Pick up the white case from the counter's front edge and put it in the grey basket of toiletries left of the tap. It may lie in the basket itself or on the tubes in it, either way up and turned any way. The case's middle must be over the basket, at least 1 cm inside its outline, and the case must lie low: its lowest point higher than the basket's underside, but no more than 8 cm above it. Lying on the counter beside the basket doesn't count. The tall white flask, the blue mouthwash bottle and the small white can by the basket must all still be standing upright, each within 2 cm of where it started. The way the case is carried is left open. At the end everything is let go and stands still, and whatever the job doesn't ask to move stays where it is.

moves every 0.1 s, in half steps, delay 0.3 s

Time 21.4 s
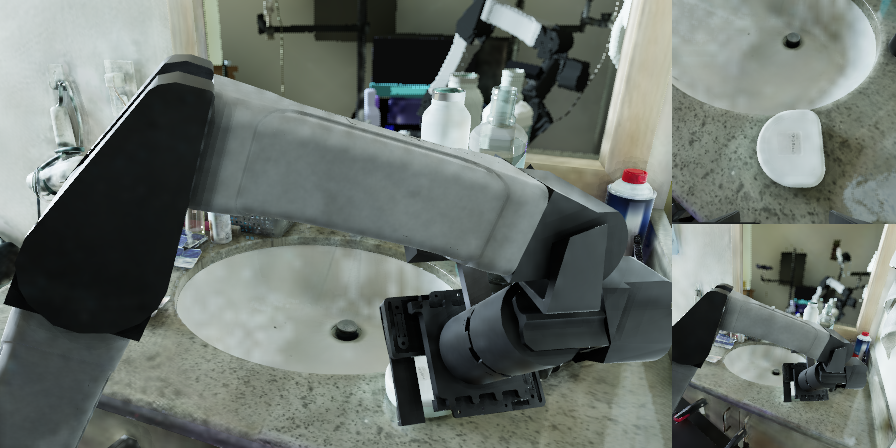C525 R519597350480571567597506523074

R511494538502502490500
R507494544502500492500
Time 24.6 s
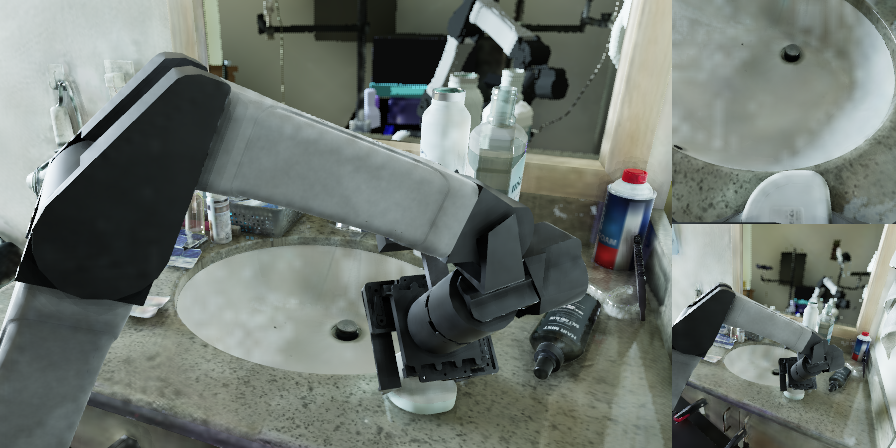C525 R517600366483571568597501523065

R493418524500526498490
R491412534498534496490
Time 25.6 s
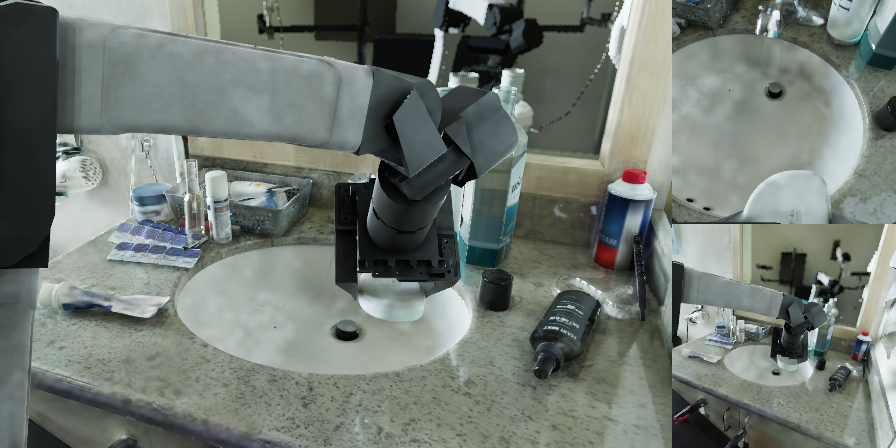C525 R511579376501571570600500499065

R512514498
R510510500
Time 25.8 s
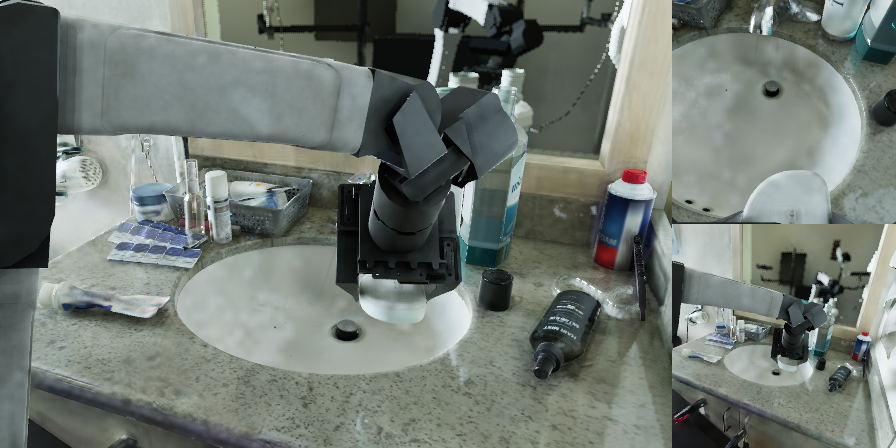C525 R512580376502572570600501497065

R506510500
R502510500
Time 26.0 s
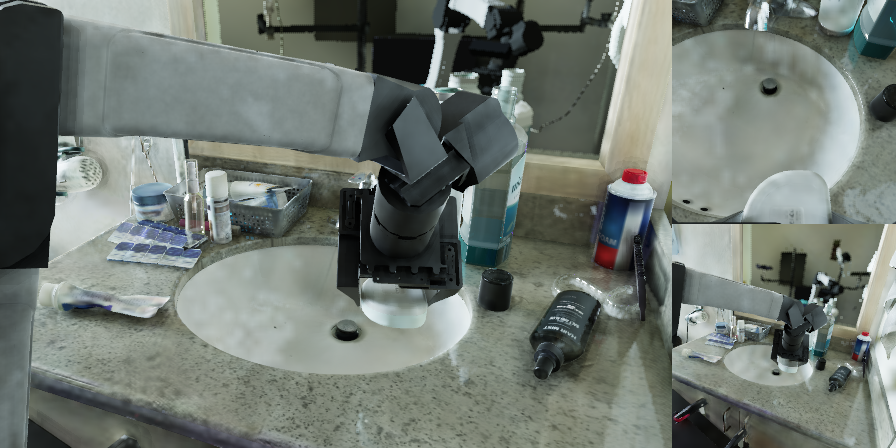C525 R512581376503572569600500496065

R500510500
R498510500
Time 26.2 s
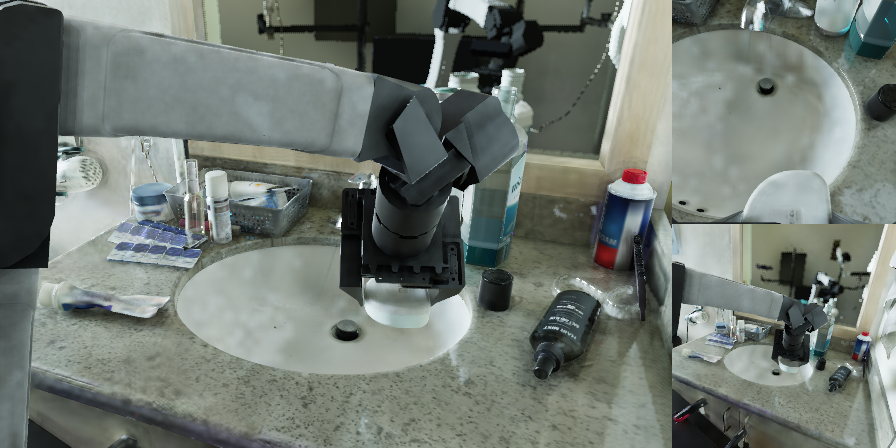C525 R513581376504572569600499495065

R498508500
R498506500
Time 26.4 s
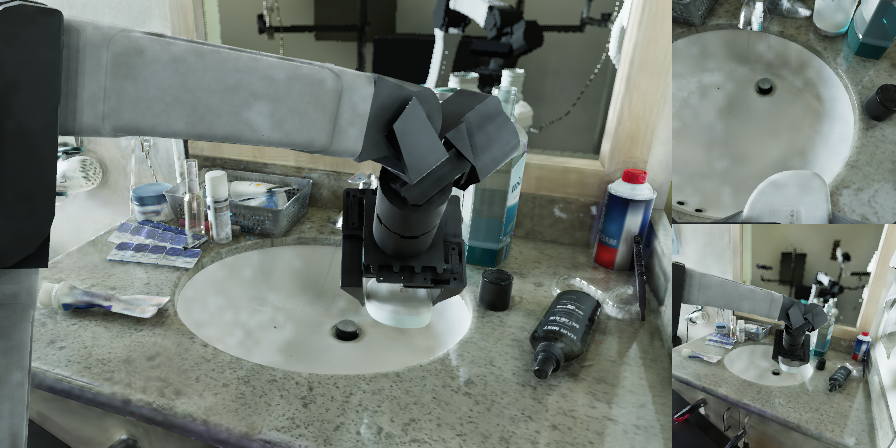C525 R513581376504572569600499495065

hold
hold
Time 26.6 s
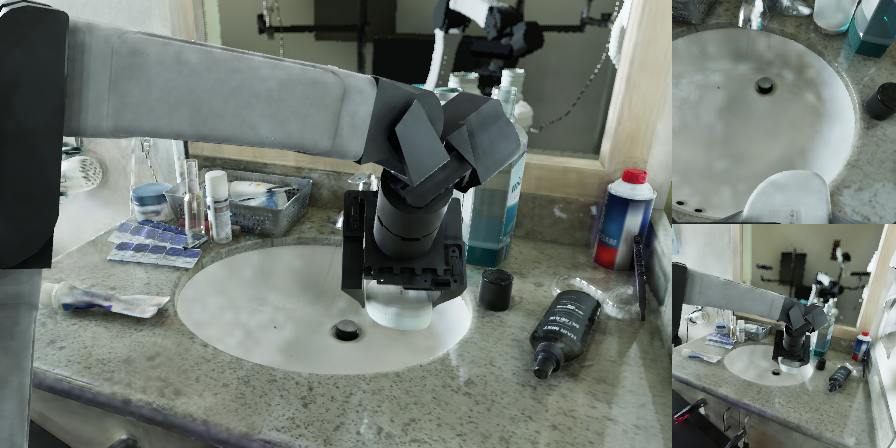C525 R513582376504572569600500495065

hold
R497498516
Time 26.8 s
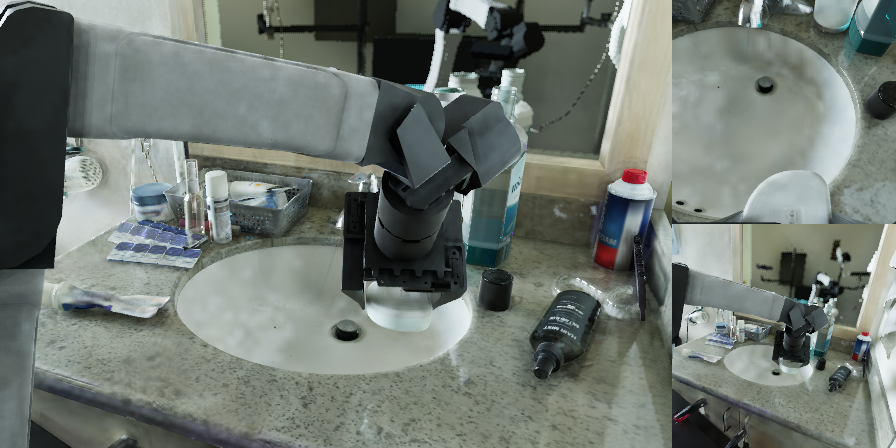C525 R513582376503573569600500495065

R490492560504496496490
R474484625512492494490
R451466697520488491490
R420444751532486489490
R446442686528494489490
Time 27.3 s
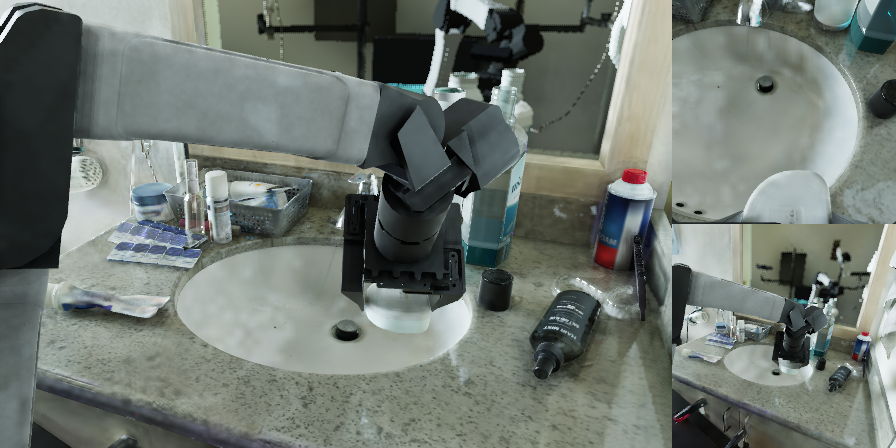C525 R512584381502573568600501496065

R426434688534498493490
R402428689538500501490
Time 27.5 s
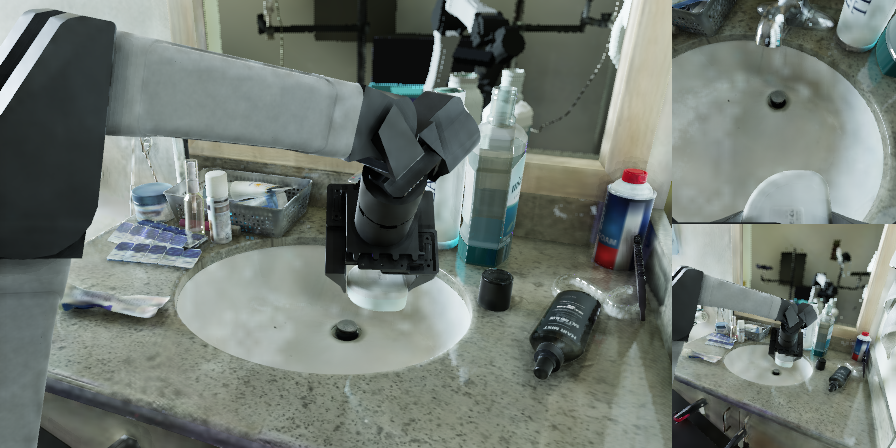C525 R504583399497570571600500504065

R371424706542496505490
R348424691540490509490
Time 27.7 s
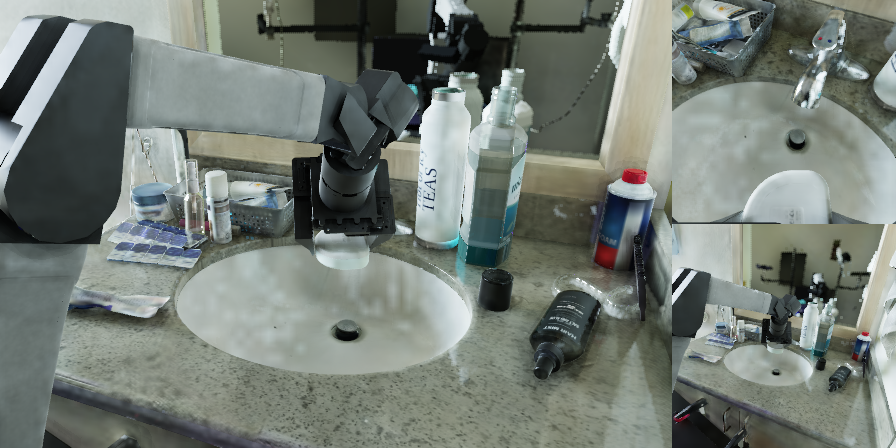C525 R495581413494565576600498509065

R380434634534494509490
R450446572524504507490
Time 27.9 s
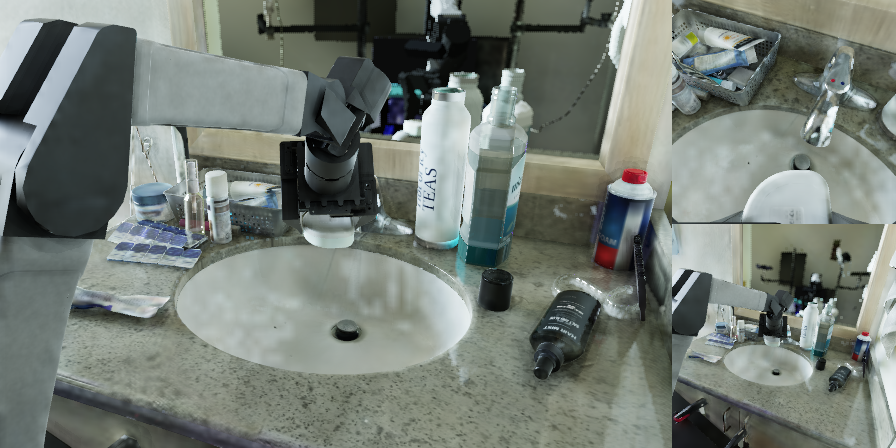C525 R487578428494559580600498510065

R507456530516510503490
R526466515510510500490
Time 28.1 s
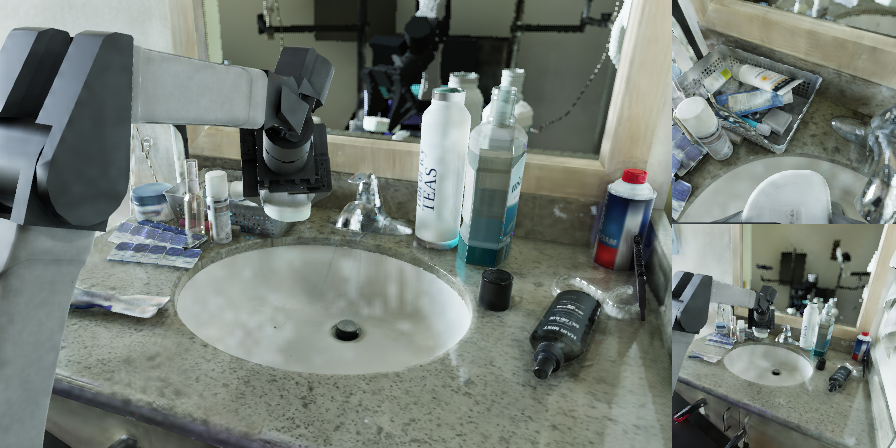C525 R470575441485553584598500518065

R518470513508506498490
R508472514508504498490
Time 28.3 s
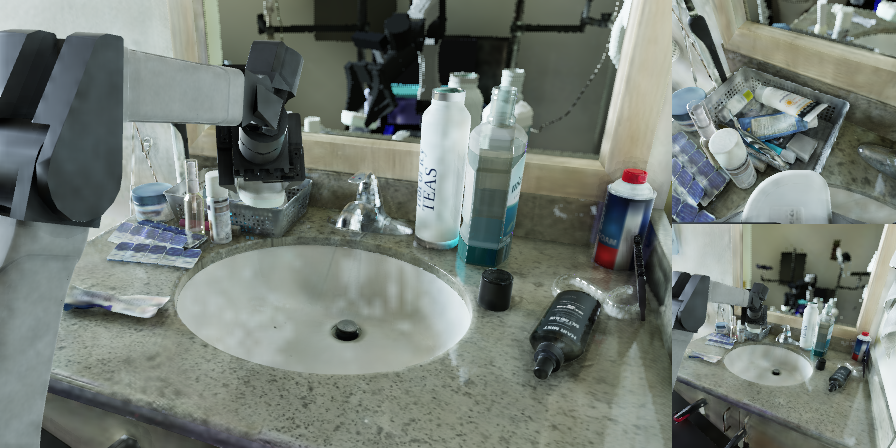C525 R469573444486550585599501515065

R502474514508502498490
R500478512506502498490
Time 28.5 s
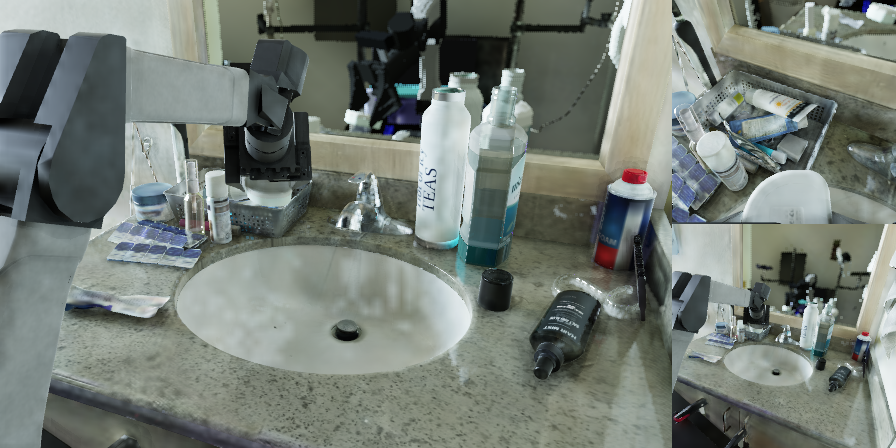C525 R471573444488550586599501513065

R498484508
R498494504
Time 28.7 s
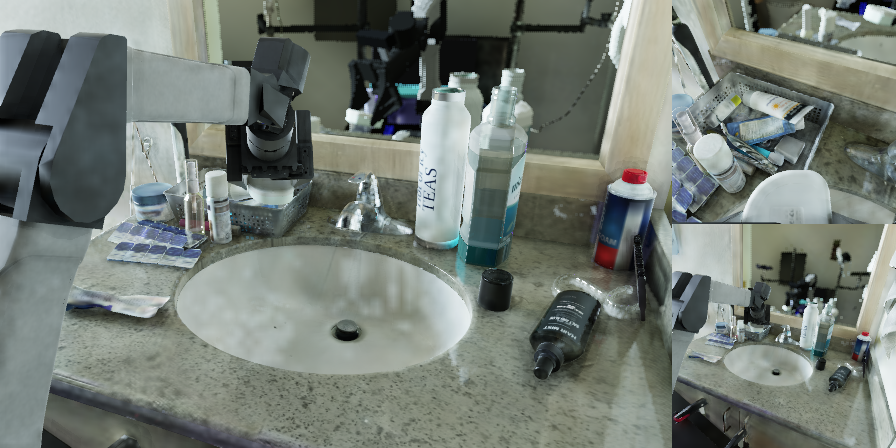C525 R472571444489549587599501512065

hold
R498504498
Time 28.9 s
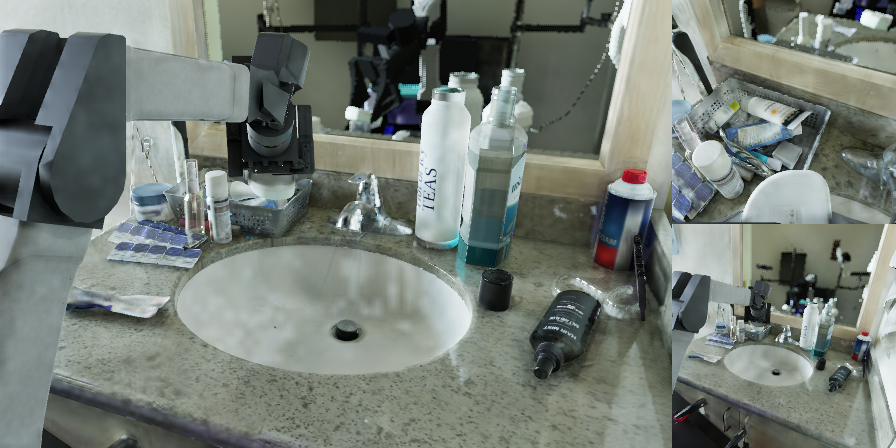C525 R472570445490547588599500512065

R498504498
R498504498
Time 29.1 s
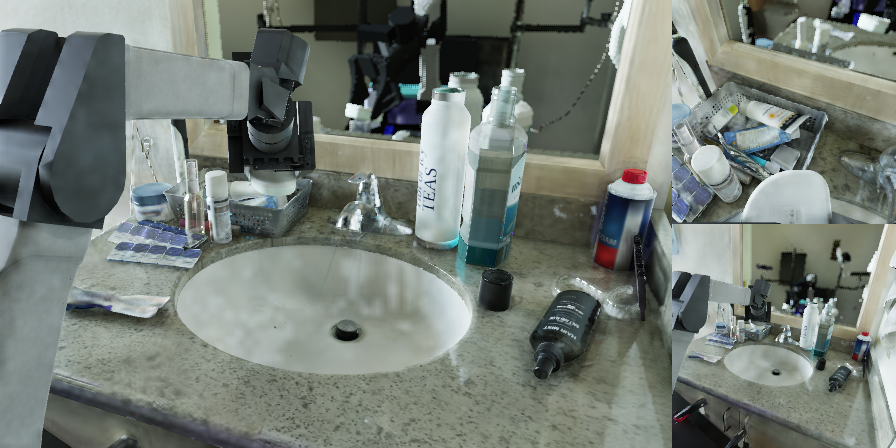C525 R472569445490547588599500511065

R498504498
R498504498
R498504498
R498504498
R498504498
R498504498
R498504498
R498504498
hold
R498504498
R498504498
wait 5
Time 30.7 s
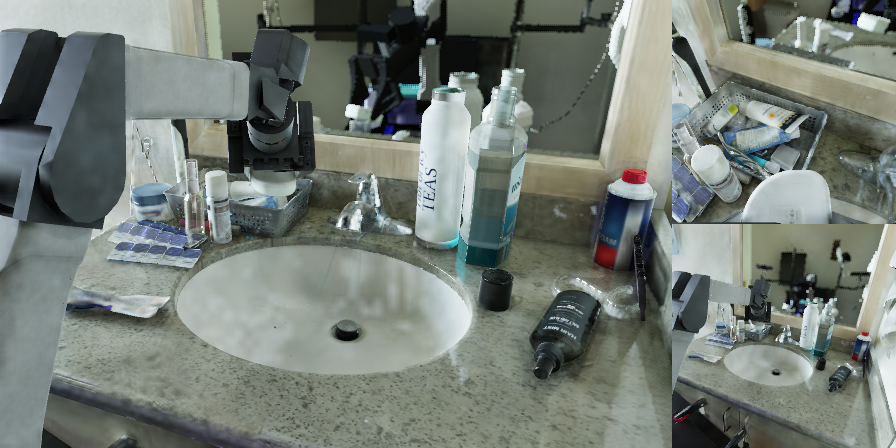C525 R472569445490547588599500511065

hold
R493498530506490500490
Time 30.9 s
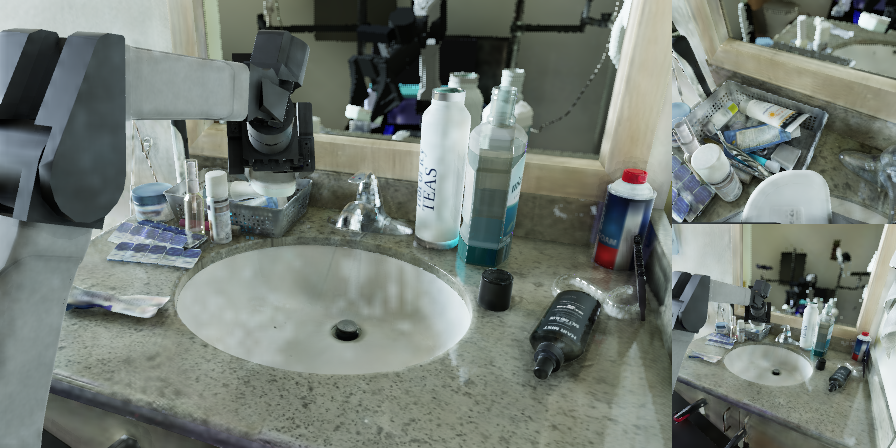C525 R472570445490547588599500511065

R488496560512482502490
R481492585518474503490
R477492595524468505490
R473486593528462505490
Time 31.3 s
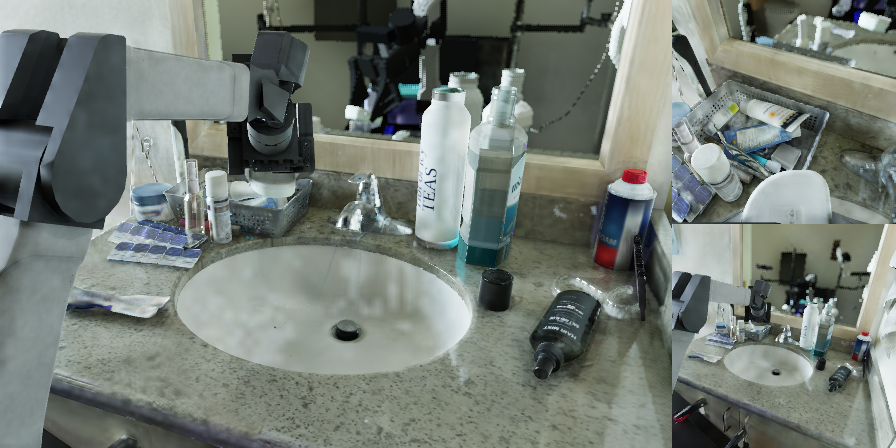C525 R472571448488546588599501513065

R478478575528466505490
R478484569530464505490
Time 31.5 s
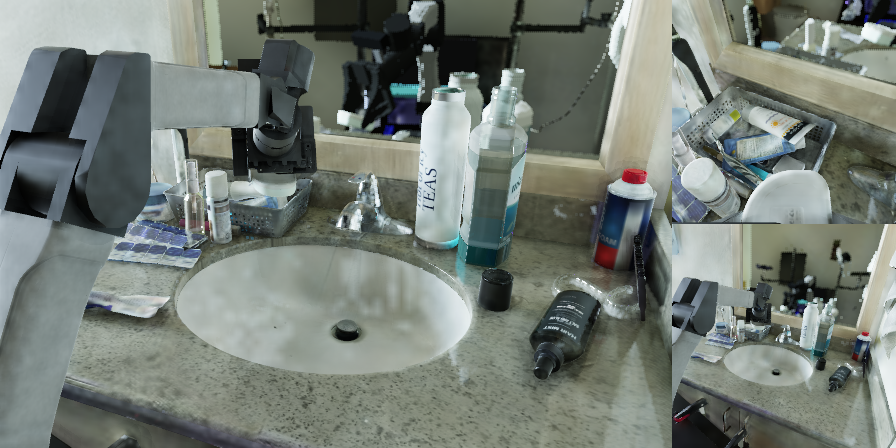C525 R471573455482544588598502519065

R476492563530462507490
R482488551528468505490
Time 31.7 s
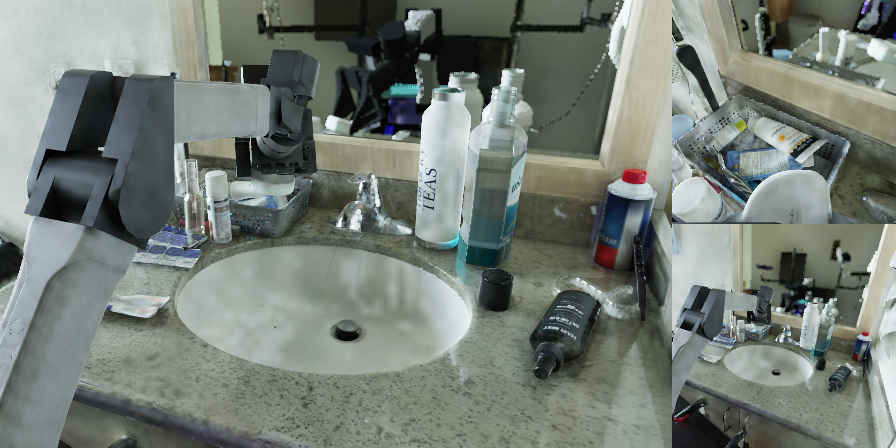C525 R469574462474539588596503527065

R485502540522474505490
R485506528516480505490
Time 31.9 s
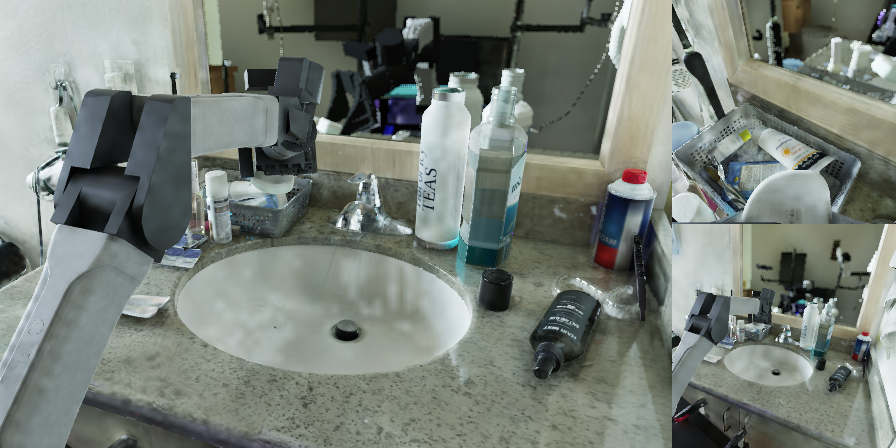C525 R468575466466533588594503535065

R489502528518482503490
R495492522514488500490
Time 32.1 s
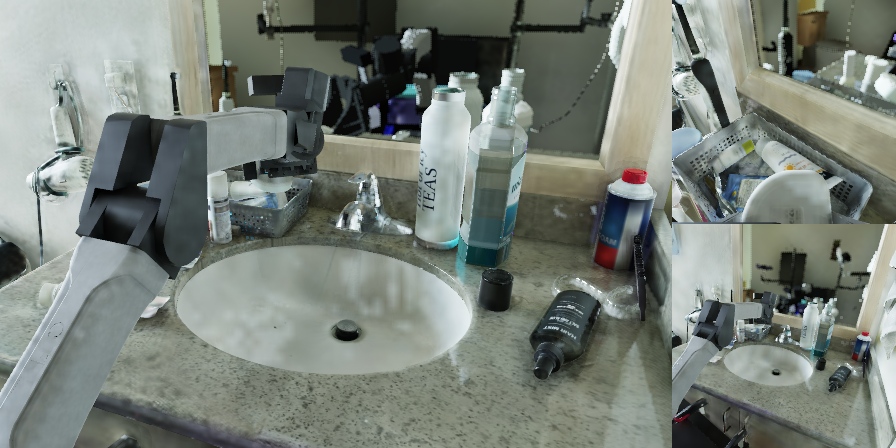C525 R467578470460529587591504541065

R498494514512492500490
R500492510510494500490
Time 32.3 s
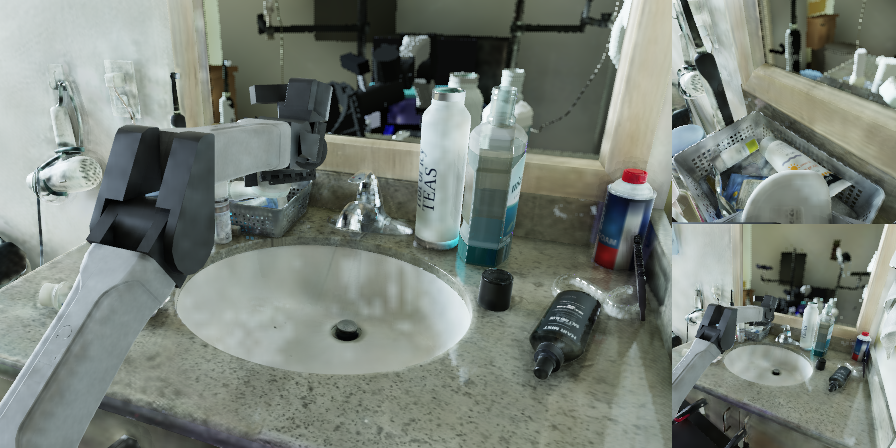C525 R466580472456527586590504544065

R500496508508496500490
R500504508506496500490
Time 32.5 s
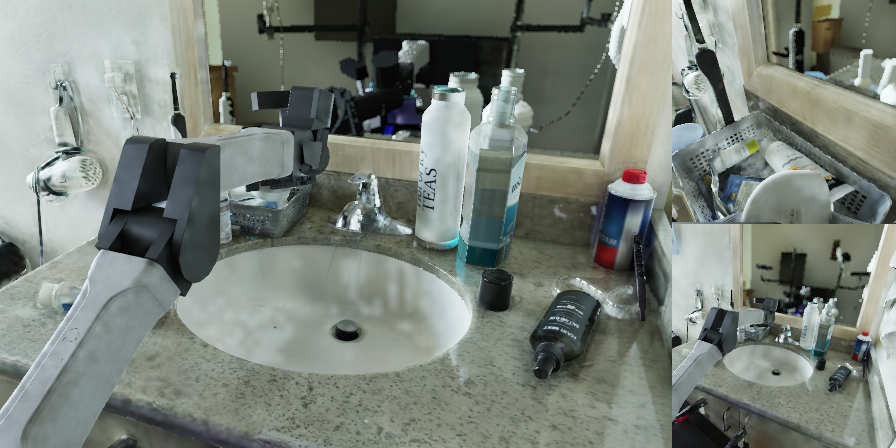C525 R466582473455525586589503546065

R500514506
R500520506
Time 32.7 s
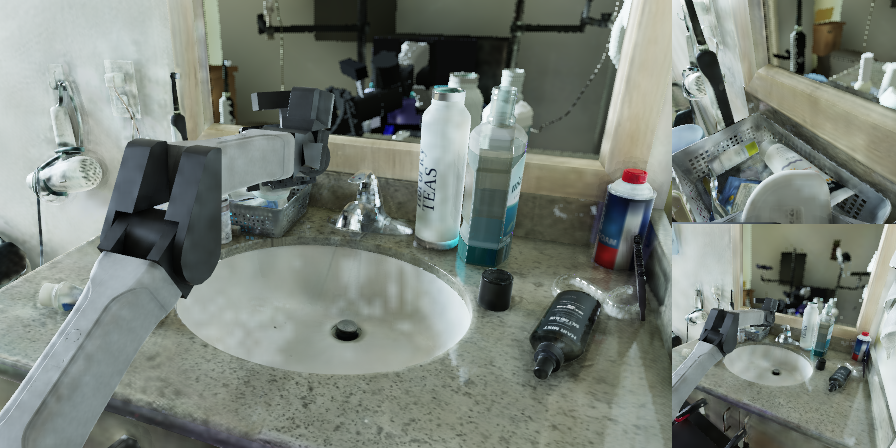C525 R466581473454524586588502547065

R498524506
R498520506
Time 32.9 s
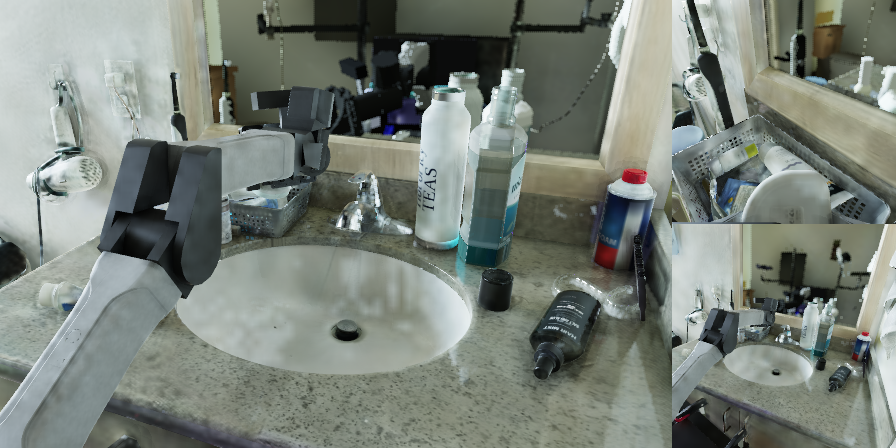C525 R466581473454523586588501547065

R498514504
R498510504
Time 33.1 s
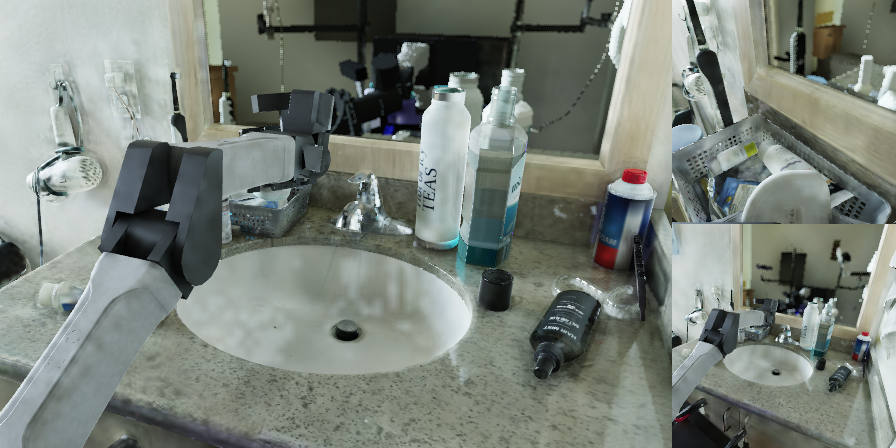C525 R466582474454523586588501547065

R498508504
R498508504
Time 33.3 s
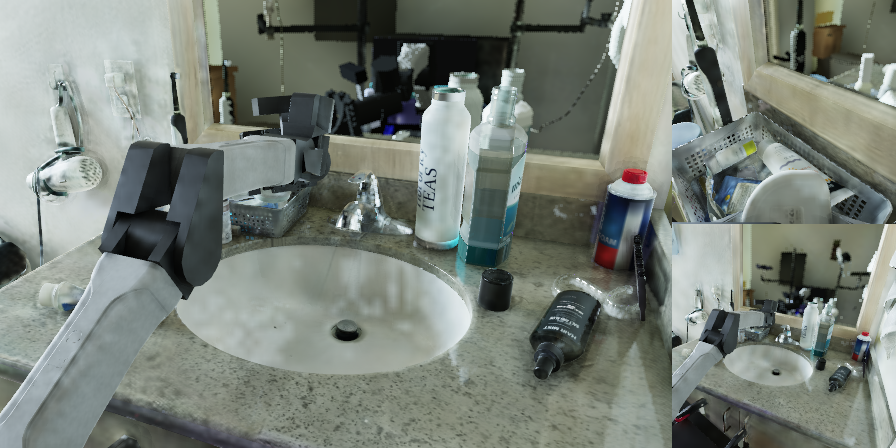C525 R466583474454523586588501547065

R498506502
R498504502
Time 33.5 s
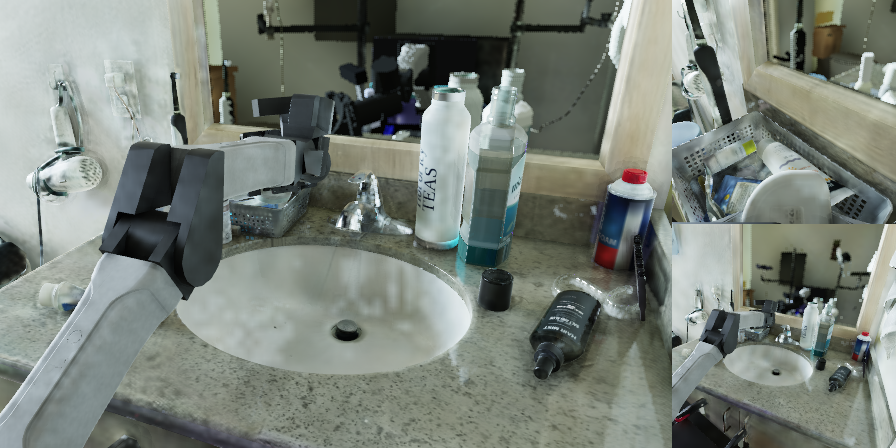C525 R466583474454523586588501547065

hold
R500494502
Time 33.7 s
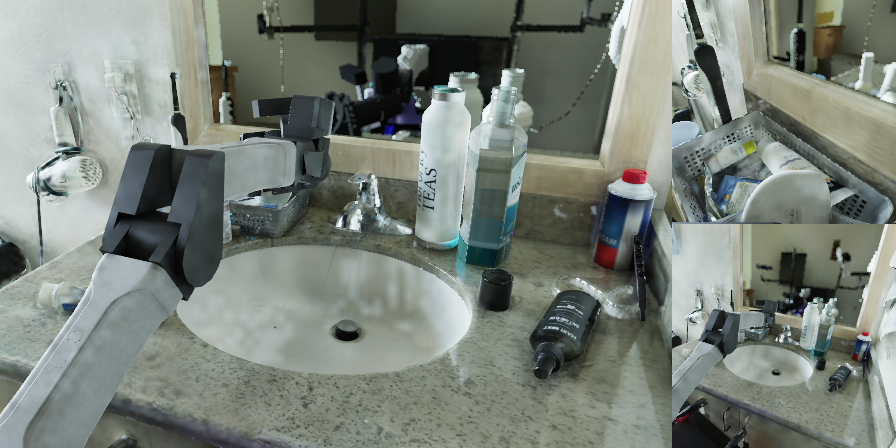C525 R466584474454523586588501547065

R500494502
R502494502
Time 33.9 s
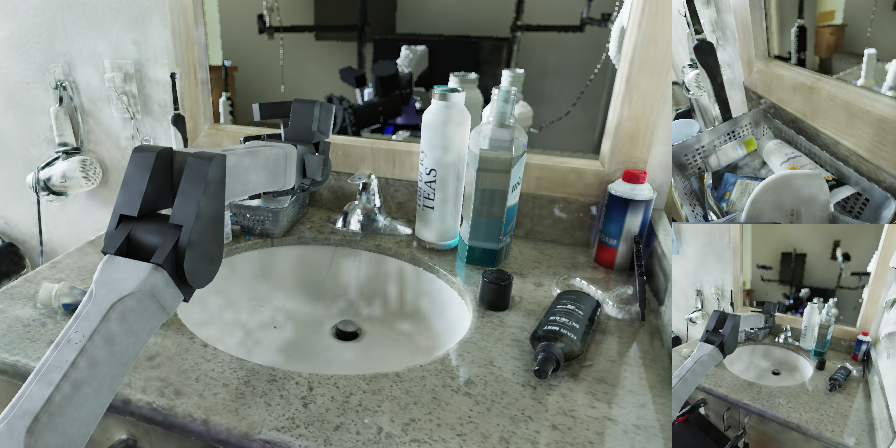C525 R465585474453523585588502548065

R502494500
R502492500
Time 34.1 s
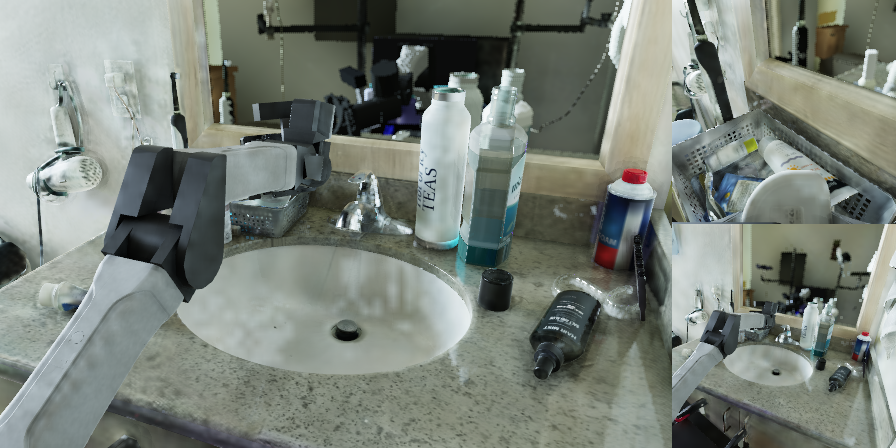C525 R465585474453523585588502548065

R502492500
R502492500
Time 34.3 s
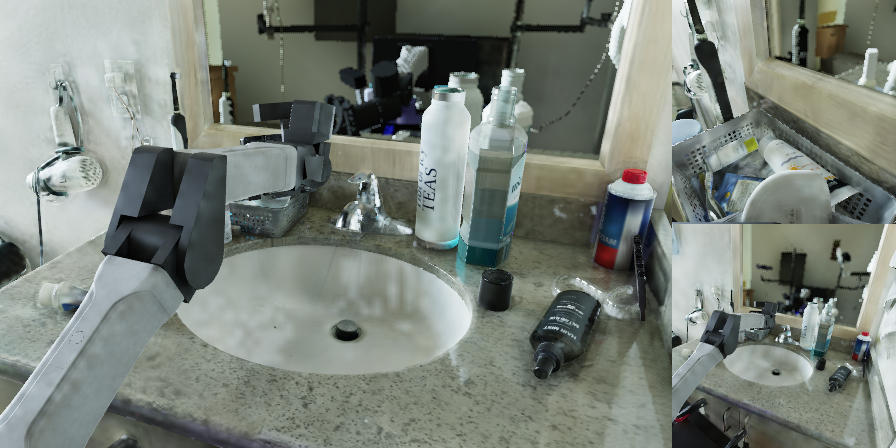C525 R465585474453523585588502548065

R500492500
R502492500
R502494500
R500494500
R500496500
hold
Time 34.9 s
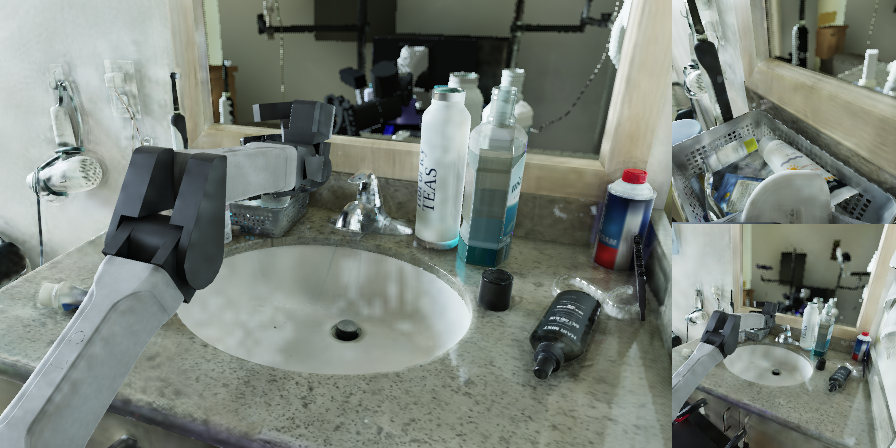C525 R465585474453522585588502548065

hold
R500498500500500500514
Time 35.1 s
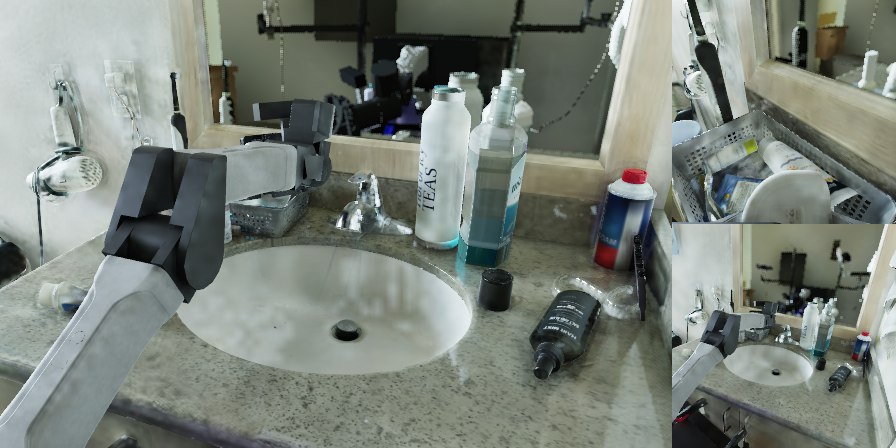C525 R465584474453522585588502548065

R500498500500500500509
R500498500500500500508
hold
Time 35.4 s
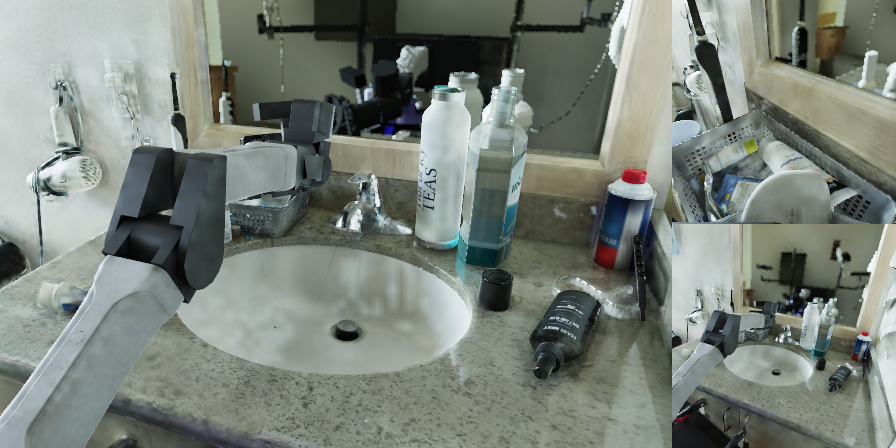C525 R465584474453522585588502548066

hold
hold
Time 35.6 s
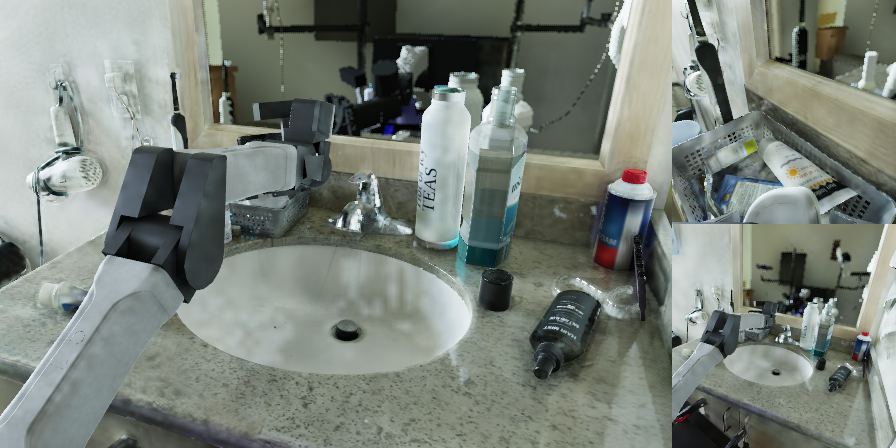C525 R465584474453522585588501548075

R508482486
R515462472
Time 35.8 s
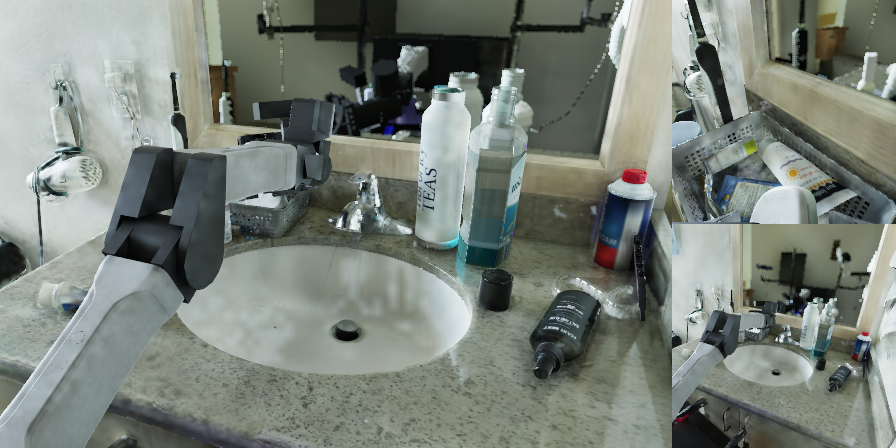C525 R465584474453522585588501548074

R528438447490506496500
R541412423482512491500
R555392404478518485500
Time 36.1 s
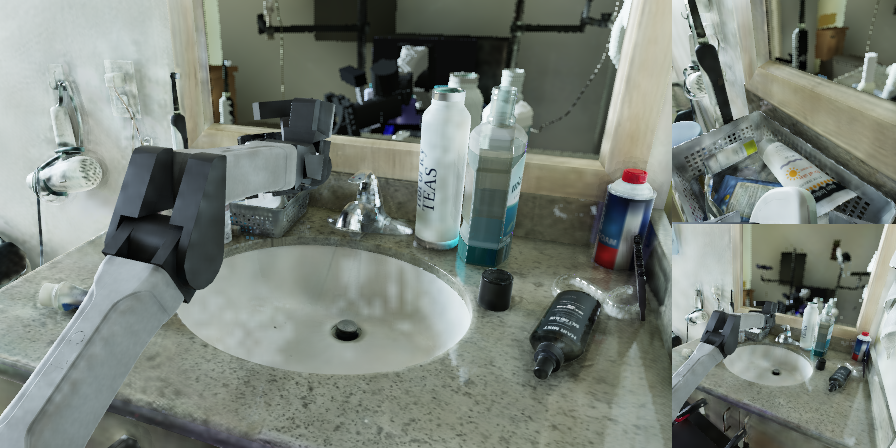C525 R465584474452522585587502548074

R563388396475522481500
R547424421480516485500
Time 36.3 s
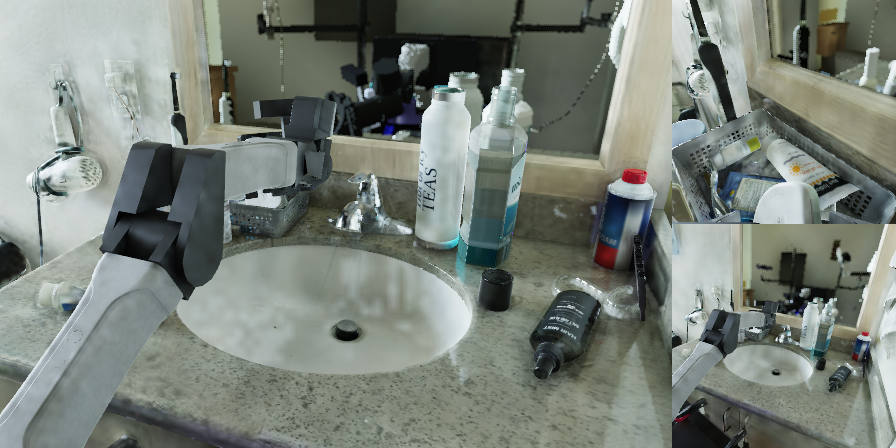C525 R466581470453526584588504547074

R526464449484510489500
R507506466484506497500
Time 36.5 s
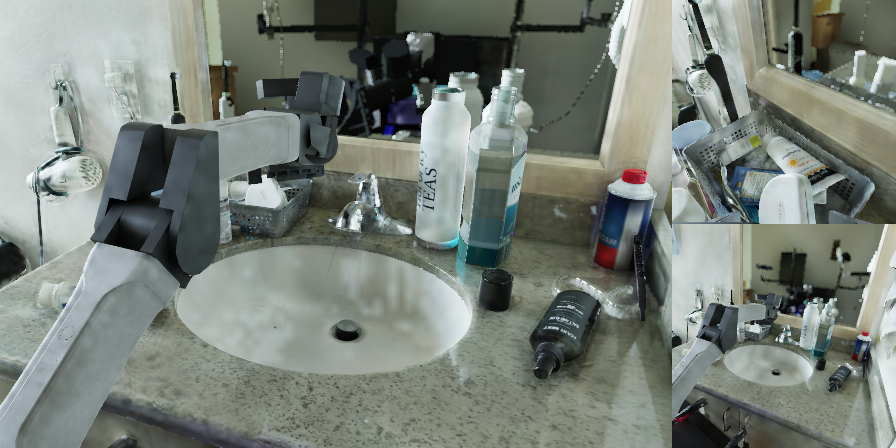C525 R471571464458531585590503543074

R501524478484504499500
R503518484488504500500
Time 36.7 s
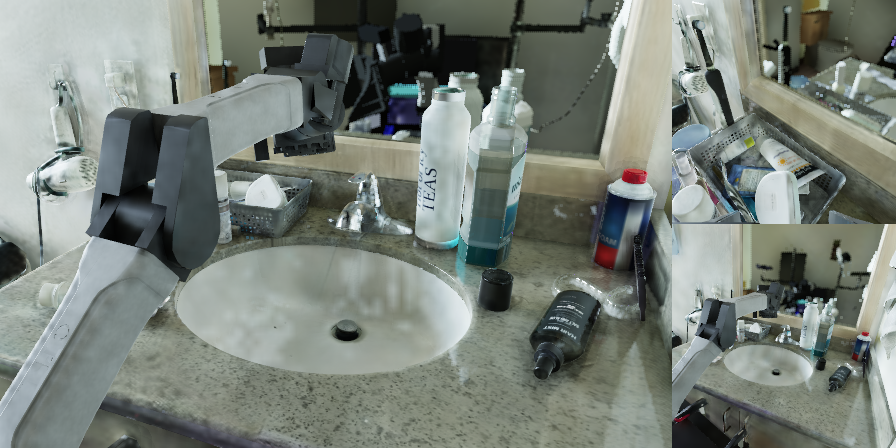C525 R475564460462532587592499540074

R502512488492502498500
R502506492
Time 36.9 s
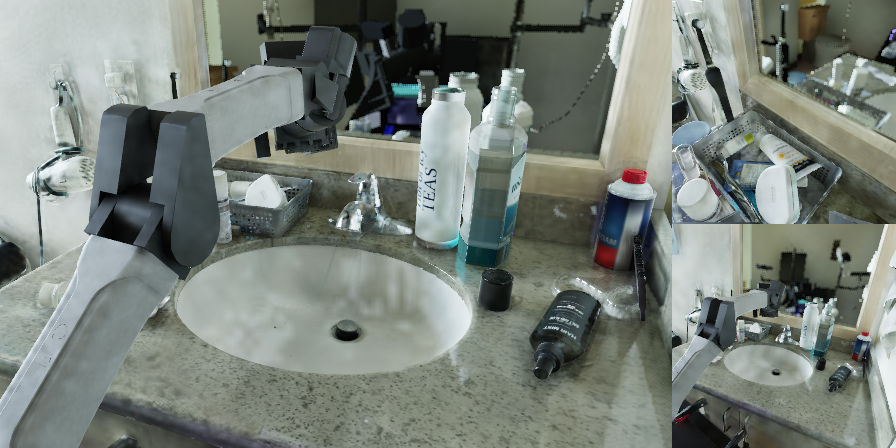C525 R475565459463535586592501540074

R502500496
R500496498
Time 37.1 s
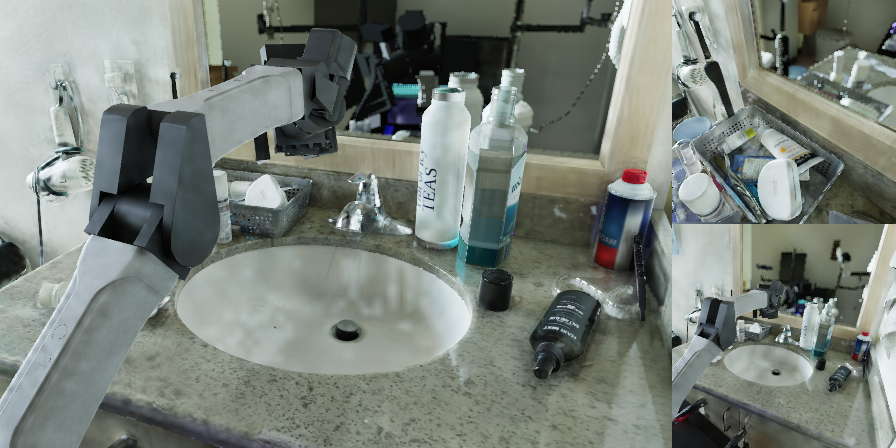C525 R475567458463538585592502539074

R500494500
R500492500
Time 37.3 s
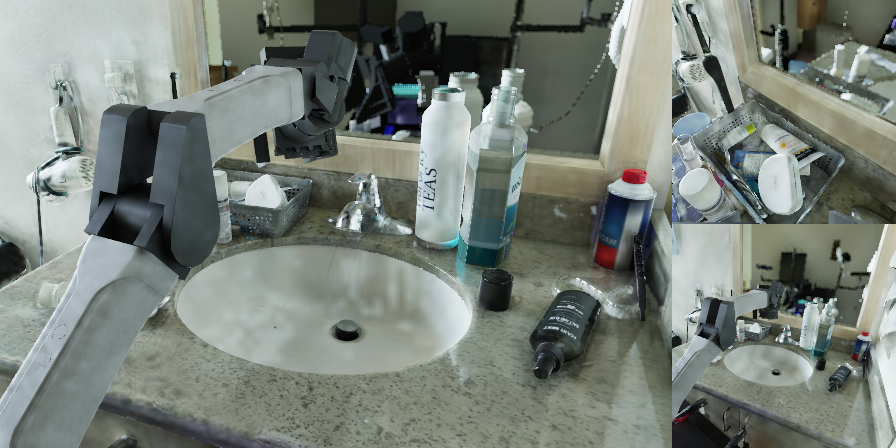C525 R475567457464539585592502539074

R500492500
R500492500
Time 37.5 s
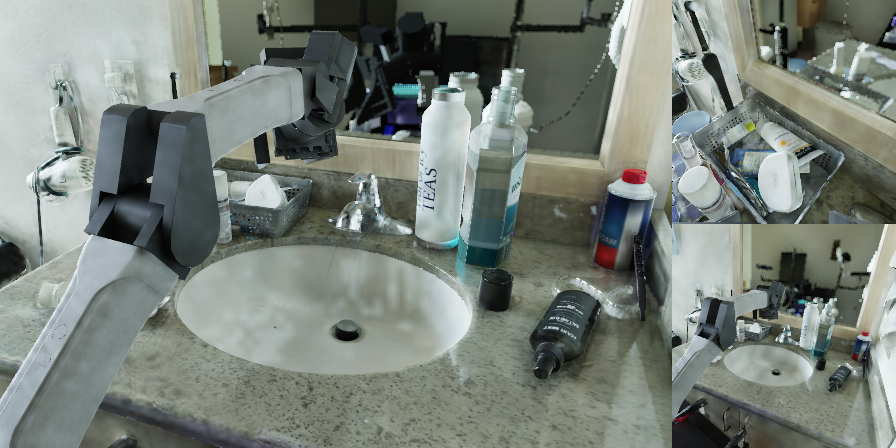C525 R475568457464539584592502539074

R498492500
R498492500
R500492500
R500492500
R500494500
R498494500
R498494500
R500496500
hold
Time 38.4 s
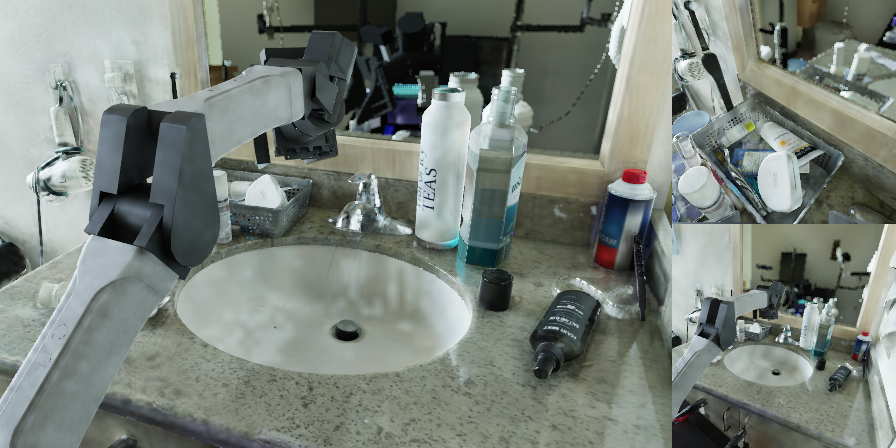C525 R475567457464539585592502539074

R500504502
R500506502
